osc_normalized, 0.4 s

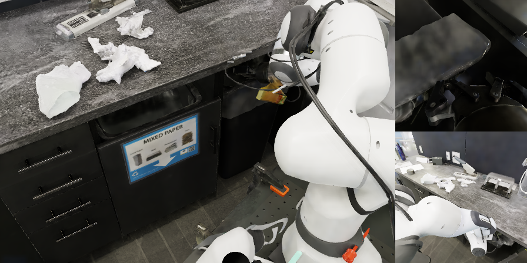R 606 -471 -175, 87 8 -49, 25 79 56, 88. Camera -95 453 812, 46 -47 -75, -71 -70 0

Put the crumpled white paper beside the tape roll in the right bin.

[-0.232, 0.257, 0.064, -0.133, 0.126, 0.255, -1.00]
